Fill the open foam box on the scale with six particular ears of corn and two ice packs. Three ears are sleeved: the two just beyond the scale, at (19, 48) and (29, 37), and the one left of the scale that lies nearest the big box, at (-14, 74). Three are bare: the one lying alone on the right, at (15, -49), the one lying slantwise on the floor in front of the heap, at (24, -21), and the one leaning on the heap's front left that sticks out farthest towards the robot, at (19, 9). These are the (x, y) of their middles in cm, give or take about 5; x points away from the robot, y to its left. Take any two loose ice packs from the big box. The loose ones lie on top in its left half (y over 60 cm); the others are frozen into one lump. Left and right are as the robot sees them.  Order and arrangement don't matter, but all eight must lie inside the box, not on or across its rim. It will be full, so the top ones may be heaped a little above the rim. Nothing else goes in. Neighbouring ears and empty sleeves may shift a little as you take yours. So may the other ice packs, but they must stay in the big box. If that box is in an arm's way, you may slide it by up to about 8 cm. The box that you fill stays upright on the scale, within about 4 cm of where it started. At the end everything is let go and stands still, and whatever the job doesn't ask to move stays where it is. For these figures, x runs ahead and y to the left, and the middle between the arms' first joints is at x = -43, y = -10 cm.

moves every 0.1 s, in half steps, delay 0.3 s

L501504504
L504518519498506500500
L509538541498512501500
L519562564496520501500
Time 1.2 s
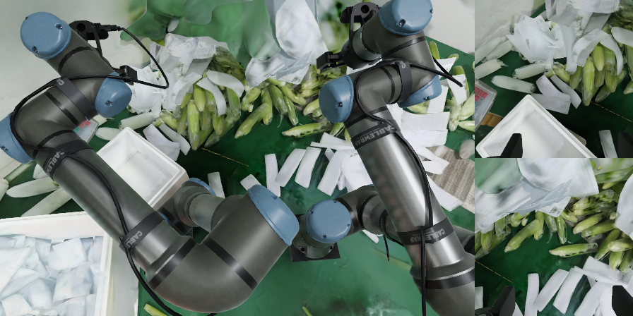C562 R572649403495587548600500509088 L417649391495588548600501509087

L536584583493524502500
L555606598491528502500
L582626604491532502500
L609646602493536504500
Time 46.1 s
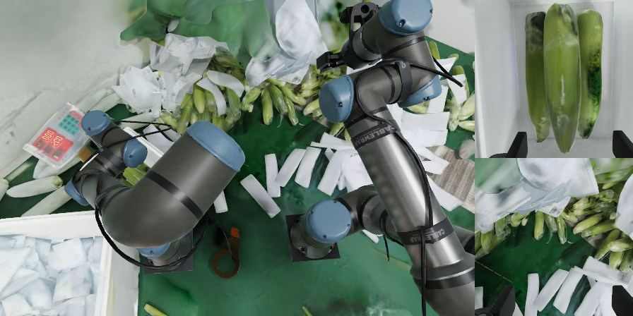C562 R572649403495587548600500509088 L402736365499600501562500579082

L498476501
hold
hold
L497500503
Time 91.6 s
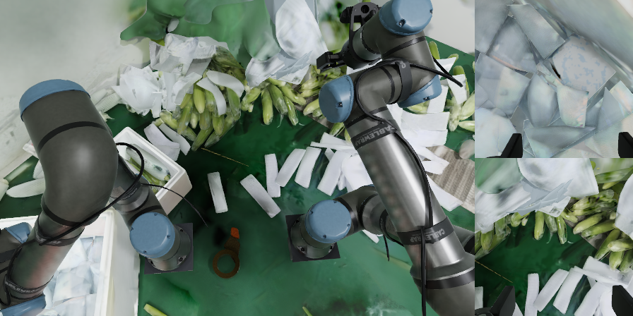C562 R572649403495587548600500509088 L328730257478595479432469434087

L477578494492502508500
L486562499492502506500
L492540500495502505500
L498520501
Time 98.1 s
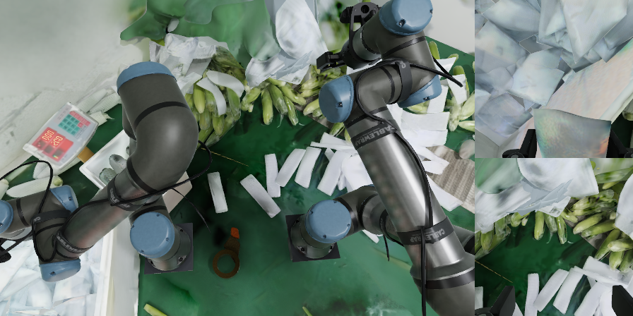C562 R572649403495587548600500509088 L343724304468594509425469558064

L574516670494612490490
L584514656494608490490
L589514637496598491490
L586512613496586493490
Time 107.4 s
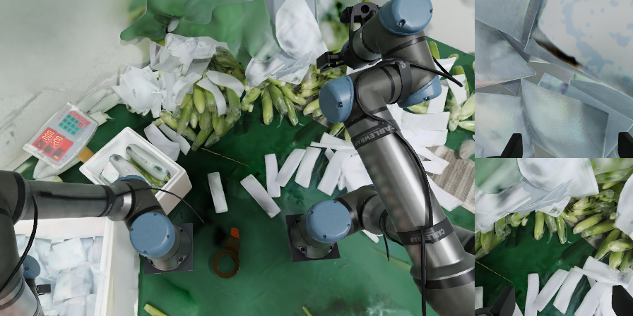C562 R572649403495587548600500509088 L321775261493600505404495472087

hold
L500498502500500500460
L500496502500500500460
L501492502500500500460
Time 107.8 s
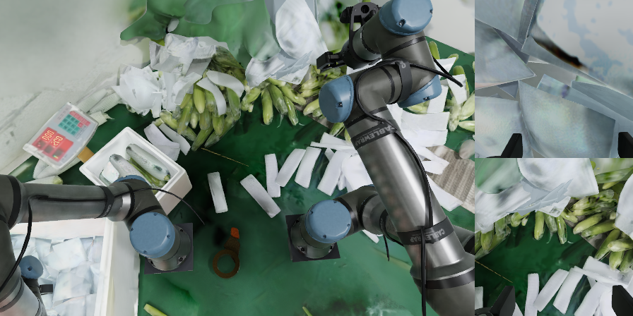C562 R572649403495587548600500509088 L321779261493600505404495472087

L502490500500500500460
L506490501500500500460
L506488501500500500460
L508486500500500500460
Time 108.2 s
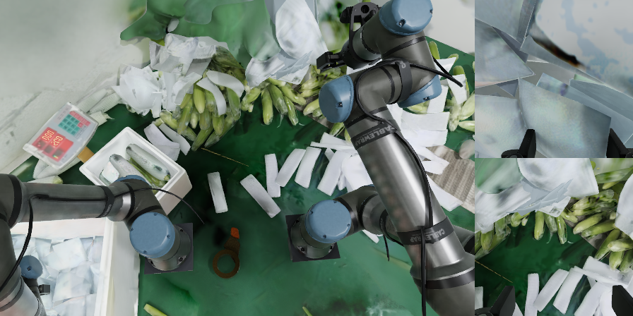C562 R572649403495587548600500509088 L321778261493600505404495472065

L508486500500500500460
L508486500500500500460
L508486502500500498460
L508486502500500498460
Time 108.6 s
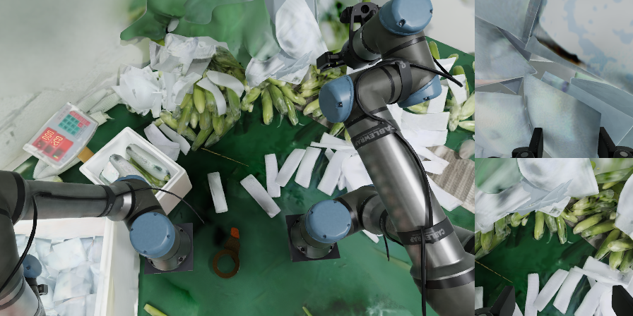C562 R572649403495587548600500509088 L321776262493600505404495472052

L508488502500500498460
L510490502500500500460
L512490501500500500463
L512492501500500500465
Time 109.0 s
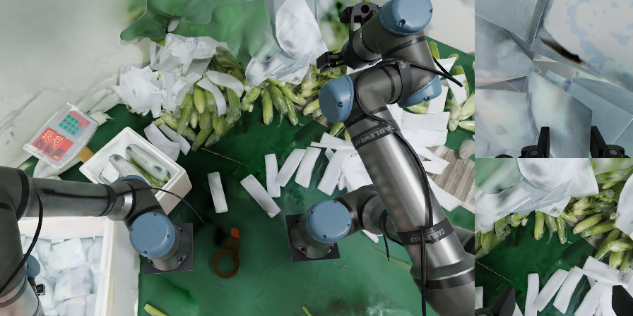C562 R572649403495587548600500509088 L322773262493600505404495472038

L515494499500500498468
L512500501500500498471
L510502500500500498472
L508504500500498498473
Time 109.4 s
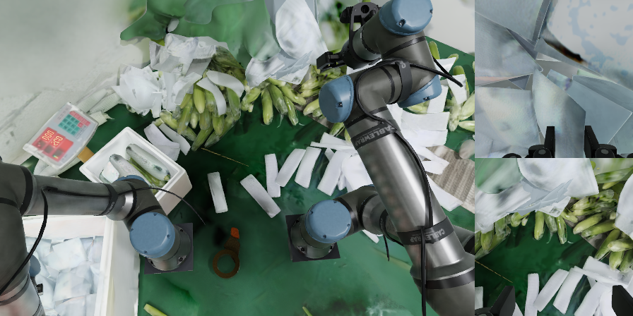C562 R572649403495587548600500509088 L323771262492600505404494472029

L508504500501498496473
L508504500501498496473
L510504500
L508504500
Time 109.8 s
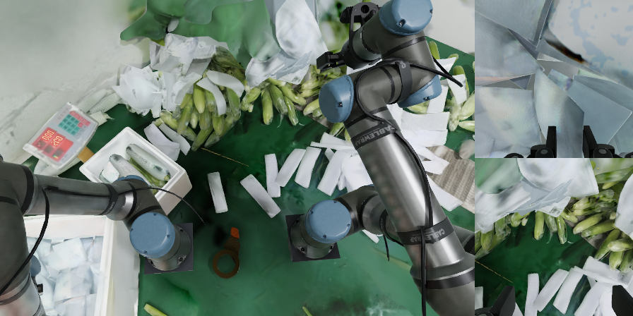C562 R572649403495587548600500509088 L323770262492600505404494472026

L508504500
L511504505499502498532
L512504509497504497532
L512516509497504497532
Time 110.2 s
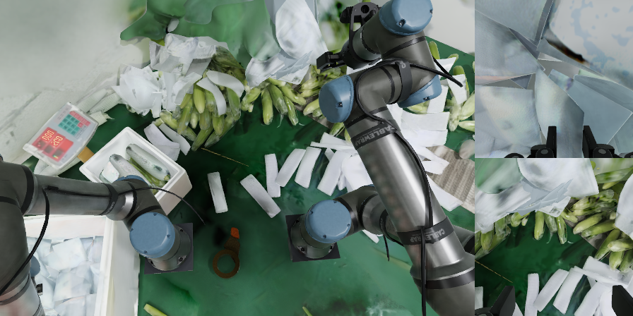C562 R572649403495587548600500509088 L323770262492600506404494471026

L505526505499502498523
L502526500498500500512
L501524502
L502526500
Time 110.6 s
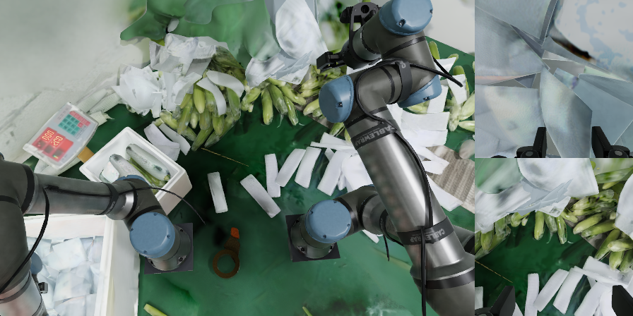C562 R572649403495587548600500509088 L325771263493600504404495473046

L501524502
L502516500
L502504500500500500460
L500502500500500500460
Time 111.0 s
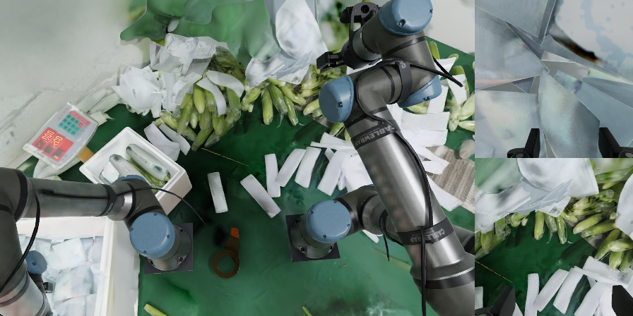C562 R572649403495587548600500509088 L325776263493600503404495473058

L502496500500500500460
L502494500500500500460
L504482501500500500460
L504482499500500500460
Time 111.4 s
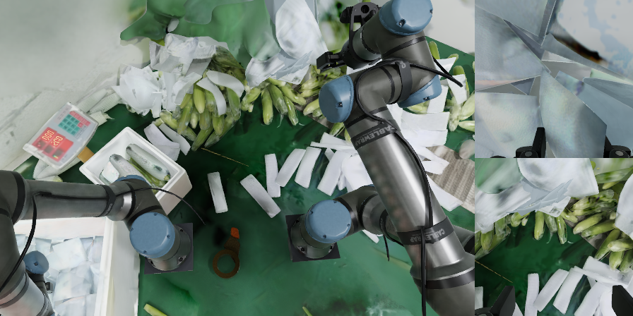C562 R572649403495587548600500509088 L325778263493600503404495473047

L506474499500500500460
L506478499500500500460
L506474499500500500460
L506474499500500500463
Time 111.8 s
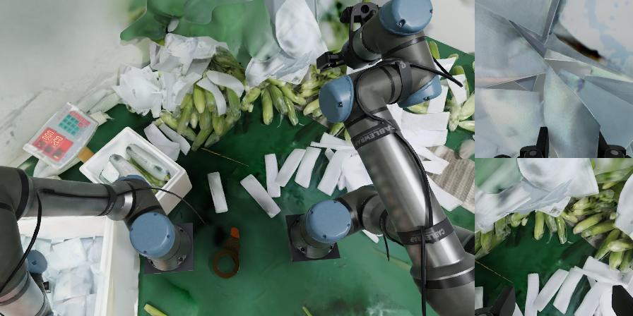C562 R572649403495587548600500509088 L325775263494600504404495473040

L505446497494500499465
L507422498488500497468
L516394500486504497469
L524388502488508499469
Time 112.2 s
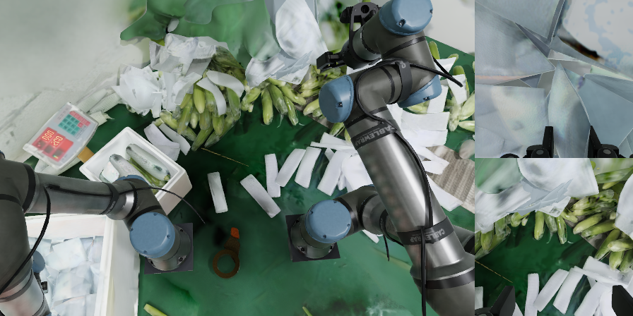C562 R572649403495587548600500509088 L326770263494600504404495473032

L526388527495520503469
L523398551499530504490
L520402573503538505490
L517404574503540505490
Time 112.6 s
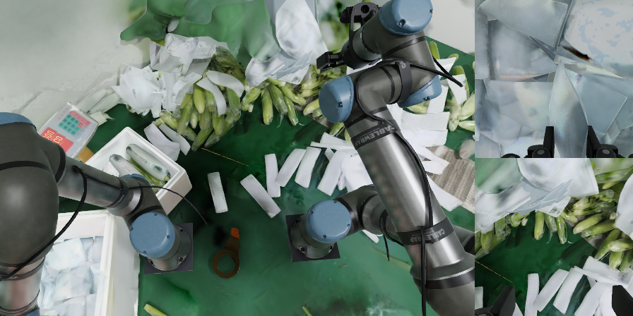C562 R572649403495587548600500509088 L330752264495600497403495477031

L517404576505540505490
L515404576505540505490
L515402576505540505490
L515404574505540505490
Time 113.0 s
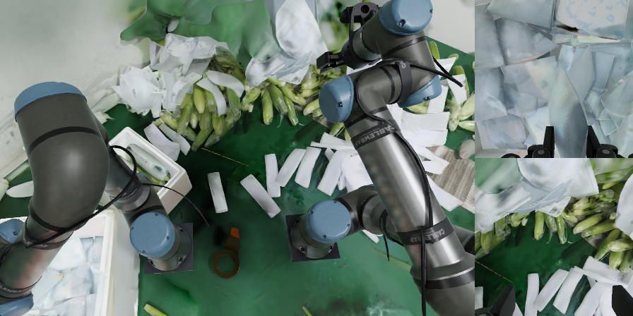C562 R572649403495587548600500509088 L333735276492600500400492499031

L514418563505534505490
L510432552505528503490
L506462528503516503490
L501482513502508500490
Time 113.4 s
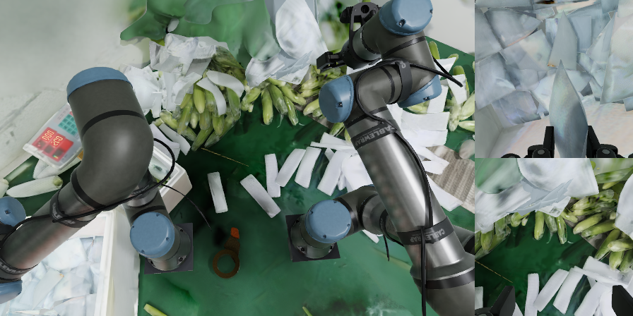C562 R572649403495587548600500509088 L336720288490599505403489521031

hold
hold
hold
hold
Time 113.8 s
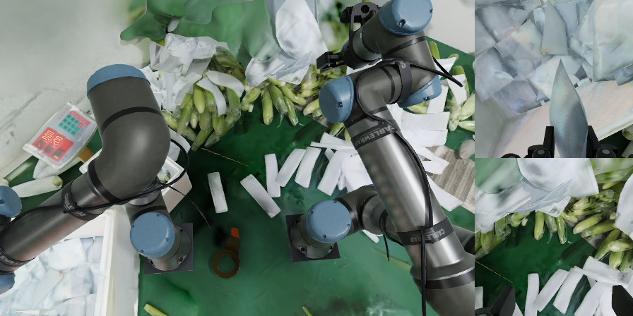C562 R572649403495587548600500509088 L337711294489599508406487533031

L500500510500506500490
L500506543500520498490
L505514592505544497490
L514520639507566496490
L528526675511586497490
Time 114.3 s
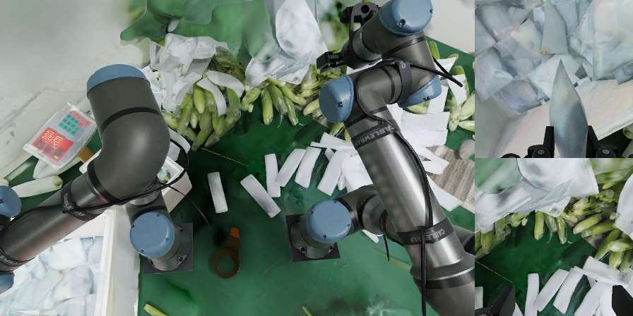C562 R572649403495587548600500509088 L337711295489599509407487533031

L551528699512600495490
L576532714514610493490
L604530716516614492490
L627530707518614492490
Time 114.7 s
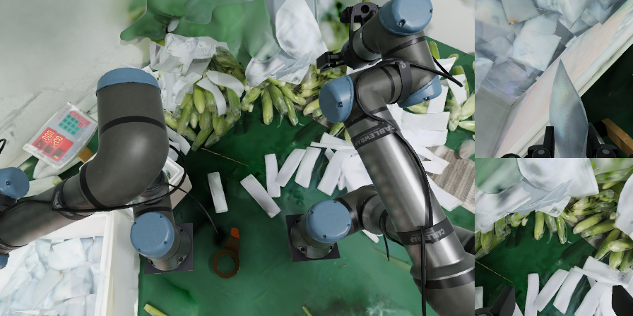C562 R572649403495587548600500509088 L339714316496599515424487564031

L644528689519612490490
L652526662517606490490
L649522633517594490490
L636518601514578491490
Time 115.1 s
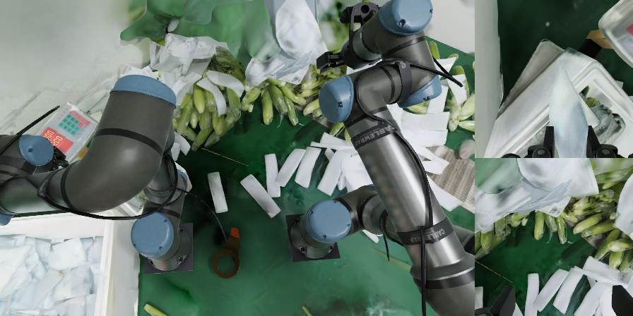C562 R572649403495587548600500509088 L356720355514597522483481597031

L608514571512558493490
L570510542507536496490
L531504518502516499490
L510502502
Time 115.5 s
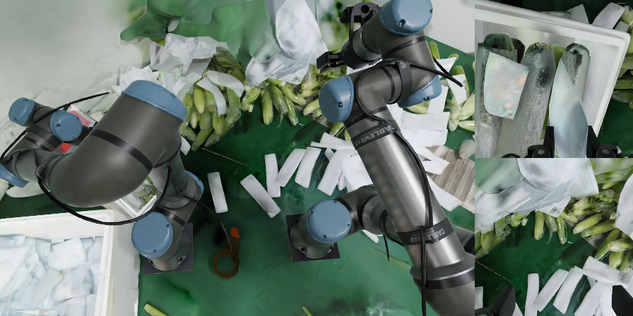C562 R572649403495587548600500509088 L386724383534593517544469584031

L500500498
hold
hold
L498532501
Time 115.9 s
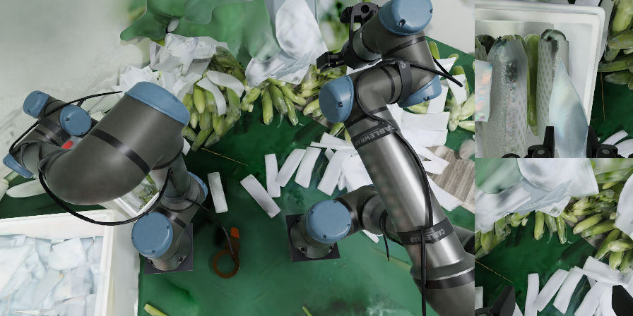C562 R572649403495587548600500509088 L392725386536592514553467578031

L498592501
L502616499
L505578497
L502524499
hold
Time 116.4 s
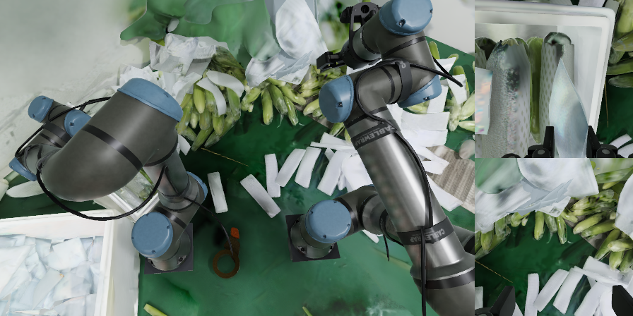C562 R572649403495587548600500509088 L391734386536592515553467578031

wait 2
L502508499
L502516499
L500514498500500500525
L500506500500500500525
L500500500500500500525
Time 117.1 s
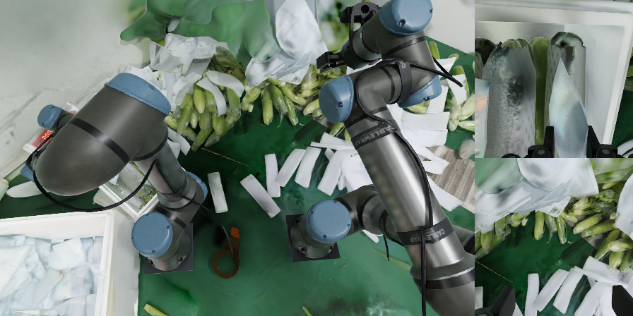C562 R572649403495587548600500509088 L392741386536592514553467578031

L500498500500500500518
L487462495500500500508
L474426488
L476388480497502514517
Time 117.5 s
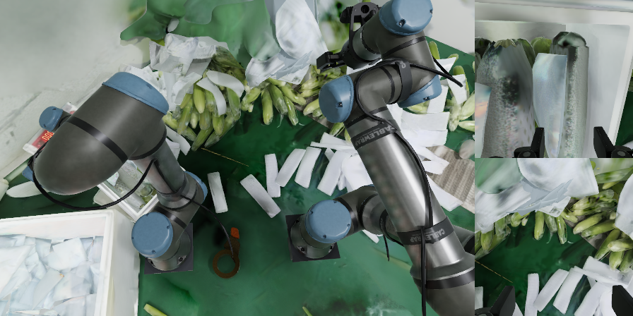C562 R572649403495587548600500509088 L392742386536592514553467578052

L492380475492504523516
L506384477489504530529
L507394479489504528517
L505438489493502519514
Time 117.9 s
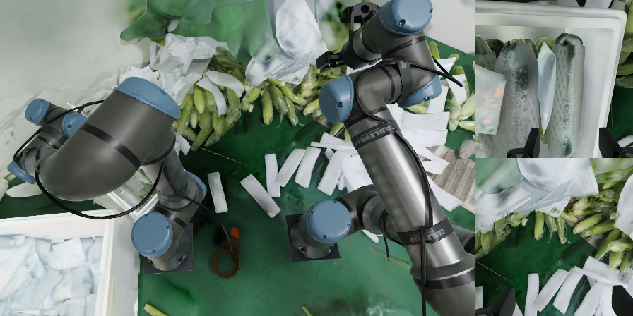C562 R572649403495587548600500509088 L389729384533593513554470578064

L501472496498502508500
hold
hold
hold
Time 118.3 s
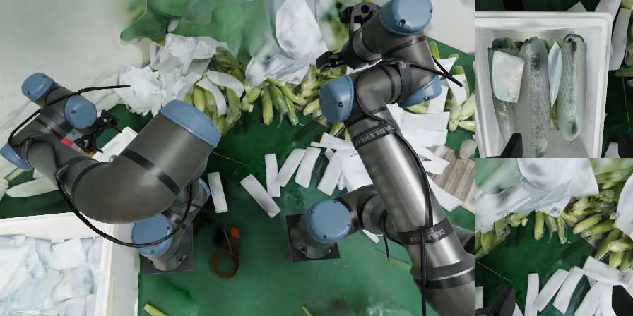C562 R572649403495587548600500509088 L390713380519598507560483578087

hold
hold
hold
hold
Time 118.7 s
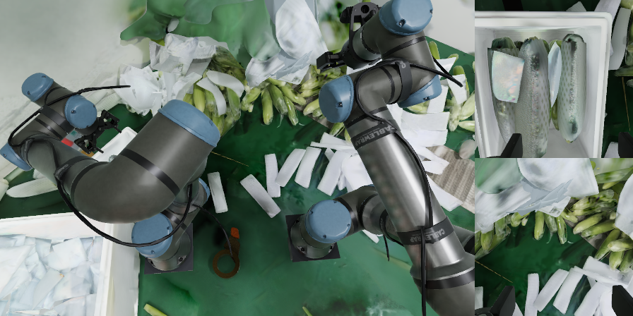C562 R572649403495587548600500509088 L390713380519598507560483578087

hold
hold
hold
hold
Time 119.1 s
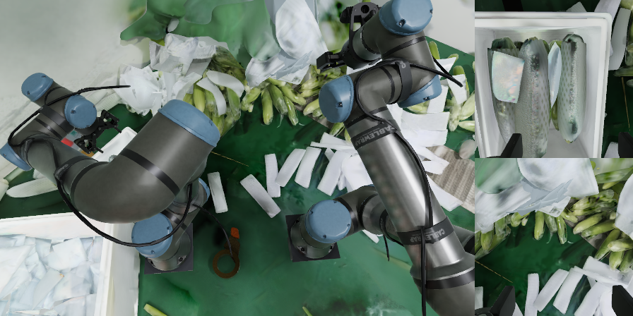C562 R572649403495587548600500509088 L390713380519598507560483578087

hold
hold
hold
hold
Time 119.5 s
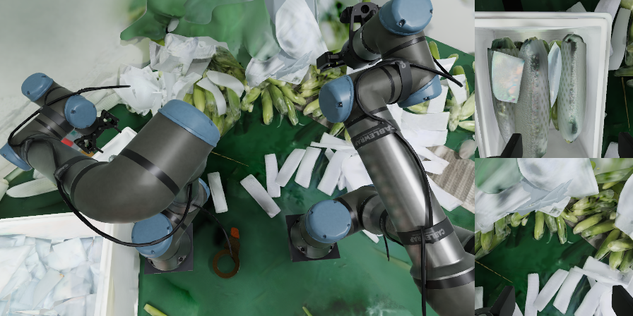C562 R572649403495587548600500509088 L390713380519598507560483578087

done
